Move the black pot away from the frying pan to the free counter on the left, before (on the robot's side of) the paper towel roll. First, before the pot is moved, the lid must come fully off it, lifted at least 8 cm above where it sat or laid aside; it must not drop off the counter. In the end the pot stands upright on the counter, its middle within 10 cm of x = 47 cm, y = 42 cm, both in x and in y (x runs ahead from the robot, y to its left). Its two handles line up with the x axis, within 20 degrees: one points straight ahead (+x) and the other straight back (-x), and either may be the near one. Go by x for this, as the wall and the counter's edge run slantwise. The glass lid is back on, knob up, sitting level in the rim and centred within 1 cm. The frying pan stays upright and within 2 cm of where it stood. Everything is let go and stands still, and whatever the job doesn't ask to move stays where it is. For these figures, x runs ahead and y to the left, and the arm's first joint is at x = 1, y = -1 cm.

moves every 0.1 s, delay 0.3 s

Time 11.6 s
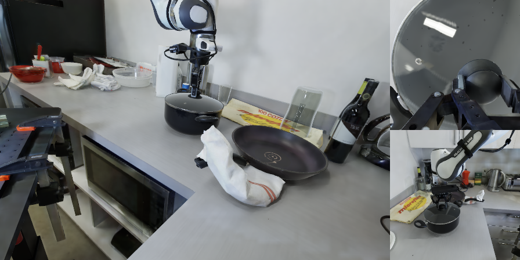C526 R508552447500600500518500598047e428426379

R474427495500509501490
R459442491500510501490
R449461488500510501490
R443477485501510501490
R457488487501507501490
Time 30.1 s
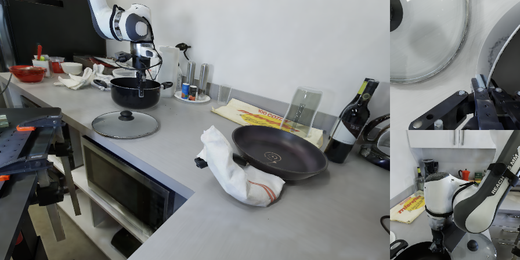C526 R448567470501600500457501590004e413423391

R498500499
R498500499
R498500499
R498500499
R498500499
R498500499
R498500499500500500540
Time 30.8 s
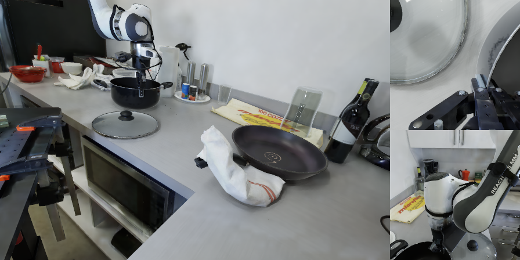C526 R448567470500600500458500591004e413423391

R499499499500500500540
R499499498500500500540
R501498498500500500540
R502491497500500500540
R502483497500501500538
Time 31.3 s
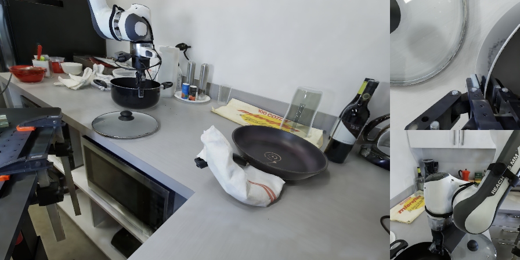C526 R447567471500600500458500591021e413423391

R502465494500500500529
R501449490500500500520
R499450474499500500511
R495457458
R492468446
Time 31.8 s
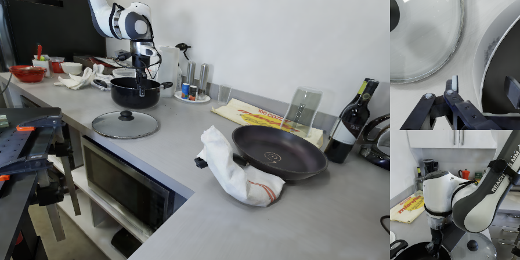C526 R448564472500600501458500591066e412422390

R491480439
R491487438
R491490439
R492492455
R493496457
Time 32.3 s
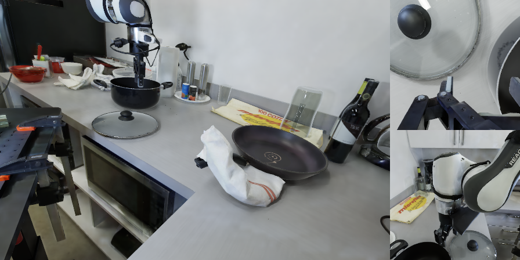C526 R447553460500600499458501591073e408412381

R493500457
R494504452
R496502462
R498511467
R498519473503500498500
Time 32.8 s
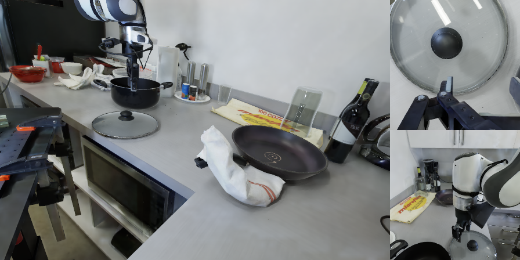C526 R445555442499600498458502591073e406406374

R499525476
R500531482
R502533489
R503531495
R503524499
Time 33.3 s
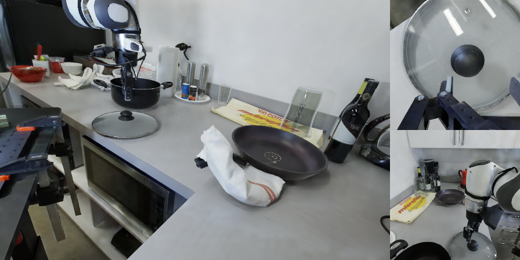C526 R443562432499600499460500592073e407407373

R503520501
R504516504
R505513505
R506512505
R506511505
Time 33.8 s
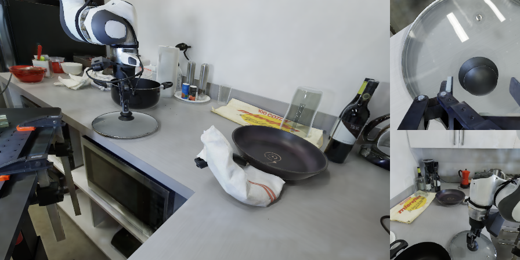C526 R442571429498600499459500591073e411411377

R506511505
R505511505
R505510505
R505507505
R505505505
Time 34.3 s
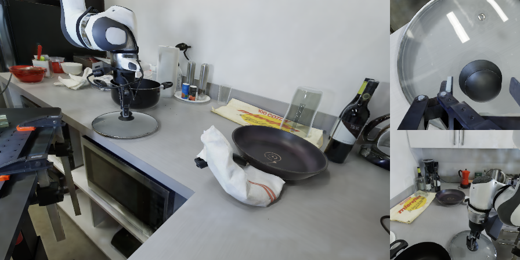C526 R442575429498600499459500591073e412413380

R505502505
R505501504
R504501504
R504501504
R503501503
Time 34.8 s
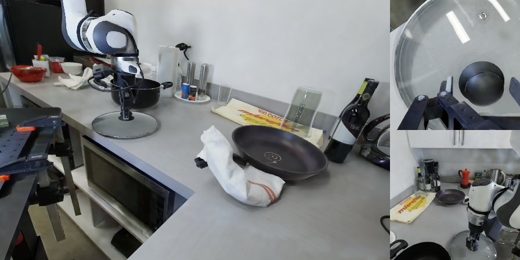C526 R443577429498600499459500591073e413415381

R502501502
hold
hold
hold
hold
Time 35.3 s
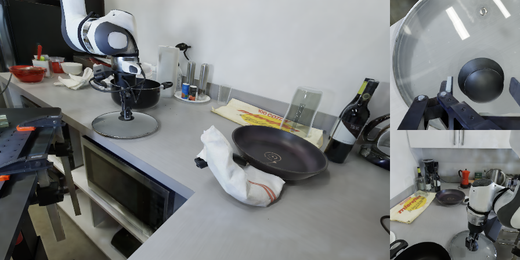C526 R444577430500600500458500591073e414415382

hold
R500499500499500500460
R500499500499500500460
R500499500499500500460
R499499499499500501460
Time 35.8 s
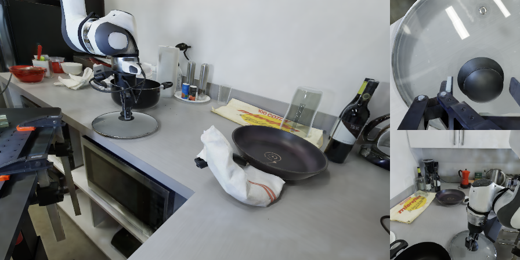C526 R444577430500600500458500591069e414416382

R500498499499500501460
R499498499499500501460
R499491499499500501460
R499483499499500501460
R499466499
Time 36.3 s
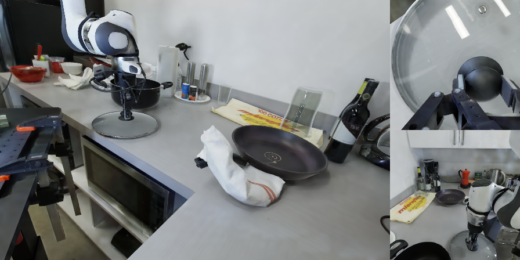C526 R444577431501600500458500591047e413415382

R499449499
R499429500
R499414499
R496429495
R492428497
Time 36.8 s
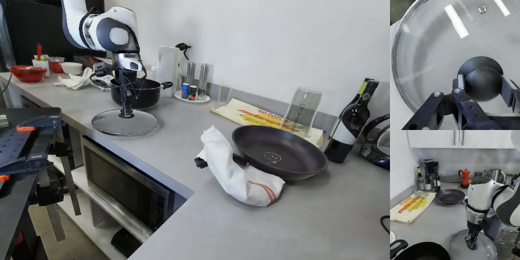C526 R444573431500600499458501591047e411413379

R489428501
R487438514
R487446526
R488456535502498501490
R489470543
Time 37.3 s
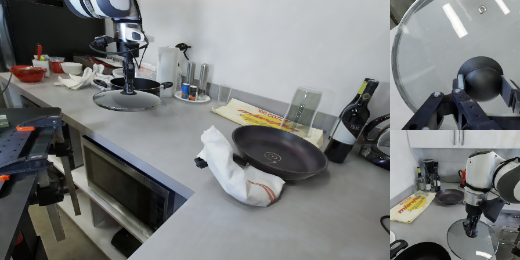C526 R445548434501600498460502591047e401402367

R489481548
R489488551
R490493554500501503490
R491496556
R493496556
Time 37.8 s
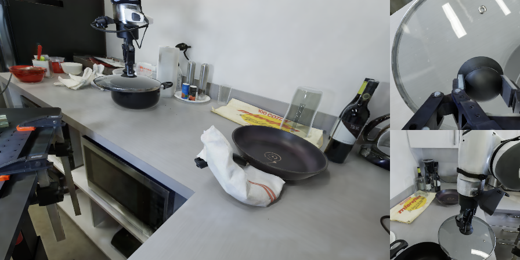C526 R442538448502600500457501590047e398400367

R494496557
R494495557
R495495556
R495496556
R494497556
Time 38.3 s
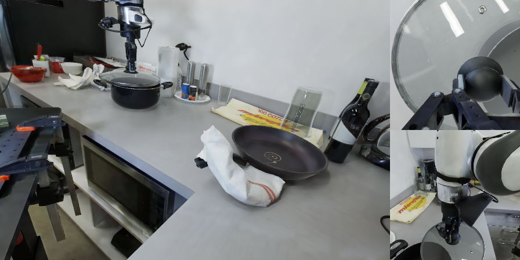C526 R439538466501600500458500591047e401406376

R495497550
R496500545
R497501539
R498501534
R498499527
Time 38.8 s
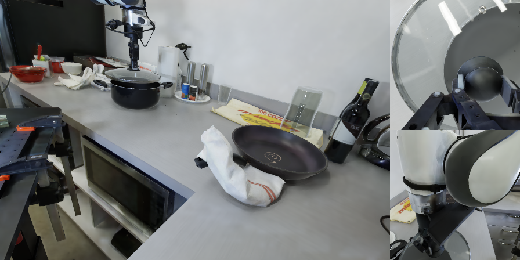C526 R437540483500600500458500591047e403413386

R498498522
R498497519
R499496516
R499496515
R499496514
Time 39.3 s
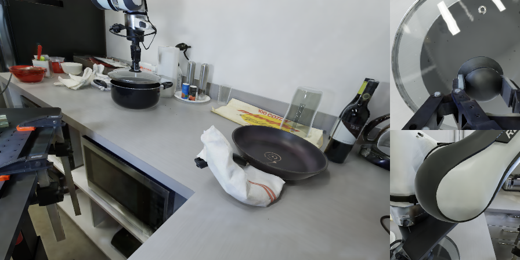C526 R436543492500600500458500591047e405419392

R498496513
R498496512
R498496511
R499494508
R499493506
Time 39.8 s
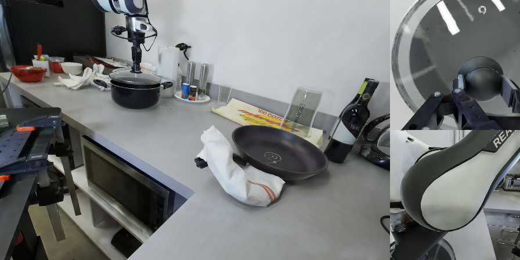C526 R436545496500600500458500591047e405423395

R499491504
R499490503
R499490503
R499491502
R499494501
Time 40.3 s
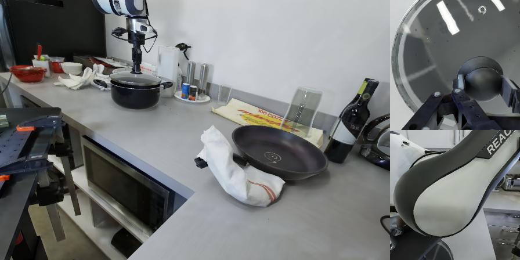C526 R436545497500600500458500591047e405424396

R498496500
R498498498
R498499498
R498499498
R498504498
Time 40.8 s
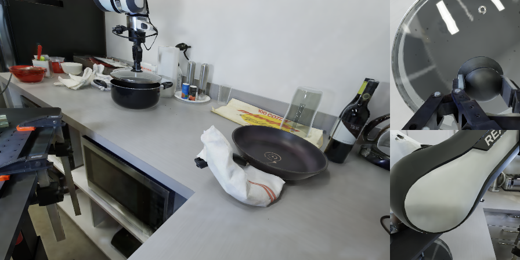C526 R436543498500600499458501591047e405424396

R497510498
R497515498
R497518498
R498520499
R499516500
R500515502
R500514503
R501514504503500499490
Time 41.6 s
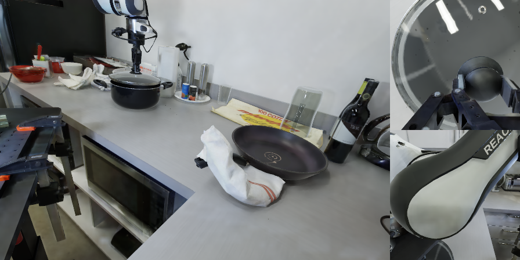C526 R435546497499600498458502591047e405425397

R501514504503500499490
R501514504503500499490
R502512504503500499490
R502510504503500499490
R502508504503500499490
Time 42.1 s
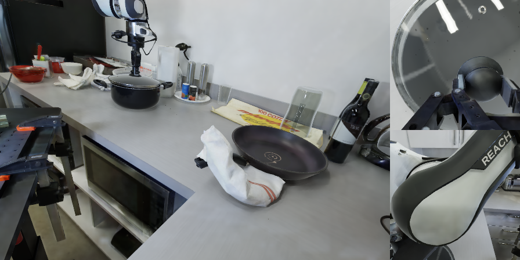C526 R434549496499600497458502591047e406426397

R502507504503500499490
R502507504503500499490
R502507503
R502506501
R502503499
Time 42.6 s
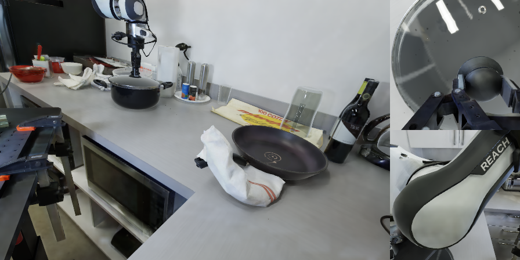C526 R434550497499600498458501591047e406427398

R502502499
R501501499
R501501498
R501501498
R501501498
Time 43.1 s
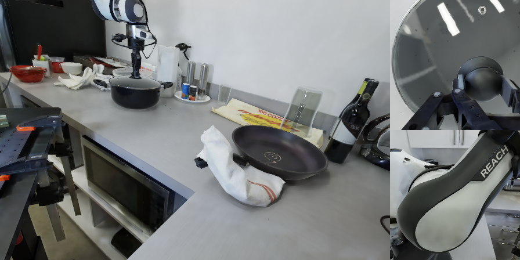C526 R435552498499600500458500591047e406427398

R501501498
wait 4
R499499499500500500540
R499498499500500500540
R499497499500500500540
R499497499500500500533
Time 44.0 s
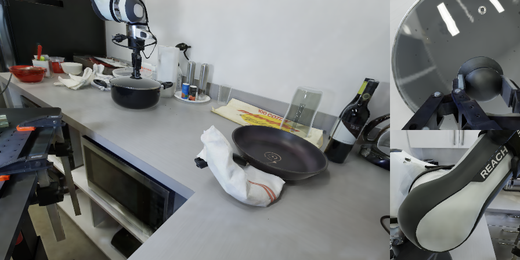C526 R435552498500600500458500591047e406427398

R498491499500500500524
R498485499500500500515
R498472498500500500505
R497461497
R496449495
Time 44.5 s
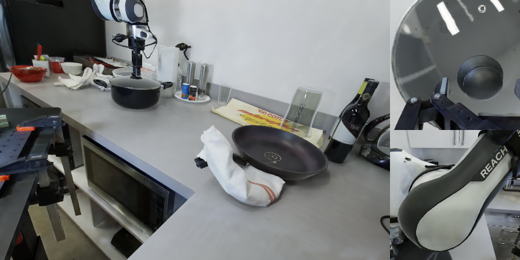C526 R436551498500600501458500591089e406426397

R494442493497500501500
R492444492497500502500
R490449492497500503500
R489463493497500504500
R488474494497500504500
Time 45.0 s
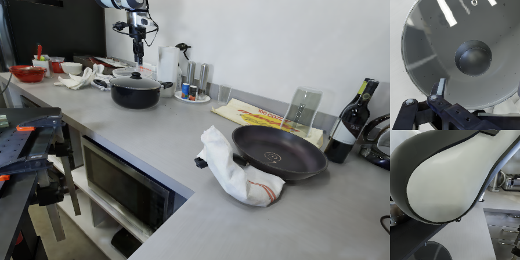C526 R437537499503600502458499591088e404421394

R488487496497500505500
R488494497498500505500
R488498497498500505500
R488498498498500505500
R488498498498500505500
